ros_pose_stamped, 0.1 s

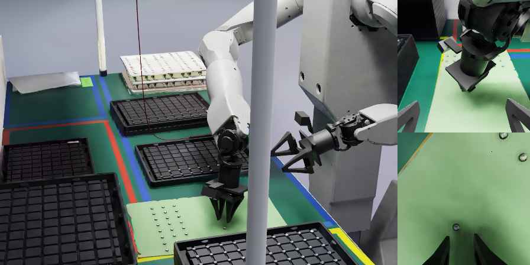R 480 259 35, 14 14 -98, 68 -73 0, 26. L 334 270 190, 95 -2 -32, -2 -100 0, 89. Camera 916 1650 891, -23 -89 -39, -97 25 0
right_pose: {position: {x: 0.4804, y: 0.2592, z: 0.0353}, orientation: {x: -0.926, y: -0.364, z: -0.092, w: 0.038}}
right_gripper: {position: 0.0256}
left_pose: {position: {x: 0.3343, y: 0.2704, z: 0.1898}, orientation: {x: 0.813, y: -0.010, z: 0.581, w: 0.008}}
left_gripper: {position: 0.0890}

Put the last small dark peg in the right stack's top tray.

right_pose: {position: {x: 0.4801, y: 0.2630, z: 0.0268}, orientation: {x: -0.924, y: -0.370, z: -0.090, w: 0.038}}
right_gripper: {position: 0.0265}
left_pose: {position: {x: 0.3344, y: 0.2726, z: 0.1913}, orientation: {x: 0.813, y: -0.009, z: 0.582, w: 0.007}}
left_gripper: {position: 0.0889}
